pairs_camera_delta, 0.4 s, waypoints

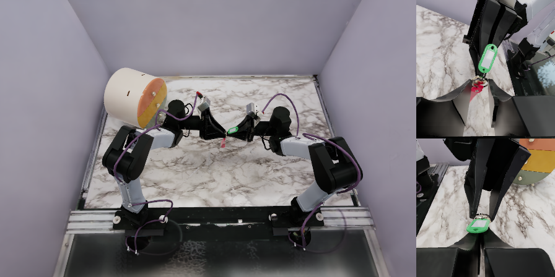R 85 -23 898, -100 -3 3, 4 -86 52, 2. L 54 -29 898, 100 4 -1, -3 58 -81, 29. Camera 954, 0 -50 -87

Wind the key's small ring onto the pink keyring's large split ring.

R: position x=-1 y=-1 z=-1 rotation rx=+0.4 ry=+0.1 rz=+0.4 grip=-2 | L: position x=+1 y=+4 z=-3 rotation rx=+15.8 ry=+0.8 rz=-0.3 grip=-10
